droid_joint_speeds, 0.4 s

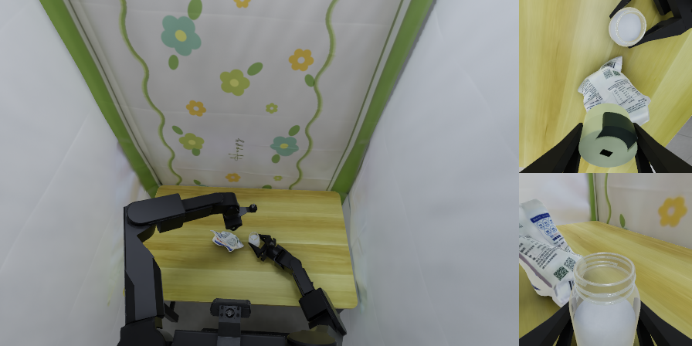R joints -21 18 32 -70 -20 32 -7, 487 -30 43, 58 81 -8, 82 -58 0, 52. L joints 95 -19 -112 79 94 -13 -70, 490 60 185, 0 1 -100, -95 -32 0, 45. Camera -43 -70 1219, 62 2 -78, 4 -100 1

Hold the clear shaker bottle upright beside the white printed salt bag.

[0.00, 0.00, 0.00, 0.00, 0.00, 0.00, 0.00, 0.88, -0.04, 0.25, 0.01, -0.23, -0.10, -0.36, 0.04, 1.00]
